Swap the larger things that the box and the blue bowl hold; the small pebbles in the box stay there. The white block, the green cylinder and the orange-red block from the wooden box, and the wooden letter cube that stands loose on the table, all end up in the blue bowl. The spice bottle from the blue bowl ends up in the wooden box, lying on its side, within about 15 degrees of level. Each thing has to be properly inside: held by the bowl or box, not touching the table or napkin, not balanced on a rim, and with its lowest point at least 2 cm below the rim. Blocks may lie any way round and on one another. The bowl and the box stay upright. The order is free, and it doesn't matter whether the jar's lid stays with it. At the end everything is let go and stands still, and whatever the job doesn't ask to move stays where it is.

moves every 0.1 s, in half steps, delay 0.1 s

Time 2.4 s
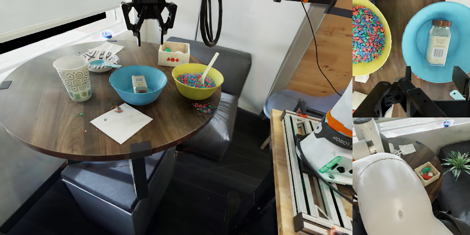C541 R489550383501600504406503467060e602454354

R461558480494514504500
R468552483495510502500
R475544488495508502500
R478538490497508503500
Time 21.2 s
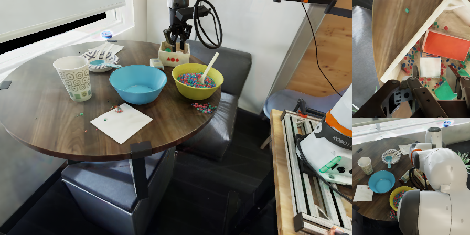C541 R514580460510599503421510440043e591471383

R504506500
R505504498
R505500498
R503496497
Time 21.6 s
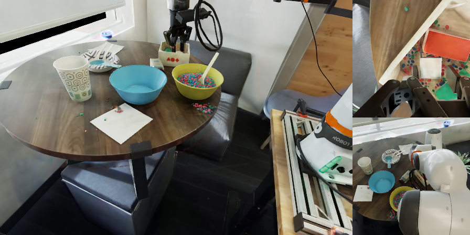C541 R514581460509600504420510441043e591471383

R503500497
R502504496
R501512498
R501518498
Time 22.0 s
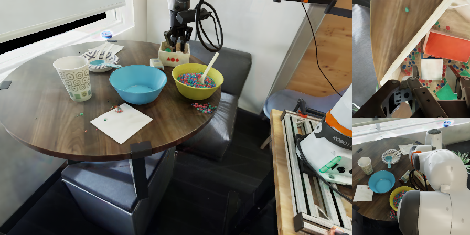C541 R514582460509600505420510441043e592471383

R500518500
R498520499
R497520501
R495518502
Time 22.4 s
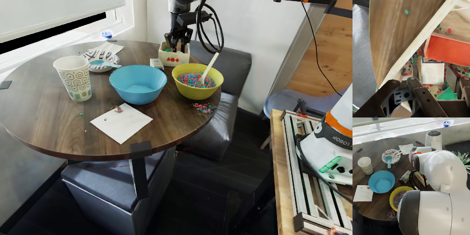C541 R515584460509600505420510441043e592471383

R494514504
R494512504
R494510504
R494510504
R494510504
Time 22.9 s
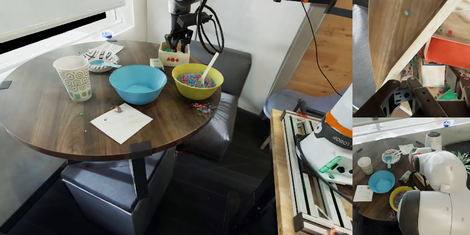C541 R515584459509600505420510441043e591471383

R494506504
R494504504
R493500506
R493498506
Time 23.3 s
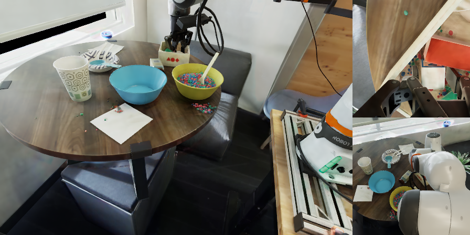C541 R515586459509599505420510441043e591471383

R496496505
hold
hold
hold
